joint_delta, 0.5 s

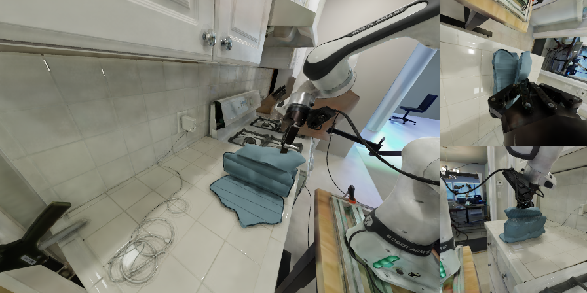R joints 5 -23 -29 -148 27 109 -43, 358 -18 197, 0 65 -76, -16 75 64, 7. Camera 361 480 455, 39 -77 -51, -87 -49 7

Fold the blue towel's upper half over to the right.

R480763347670613275260493
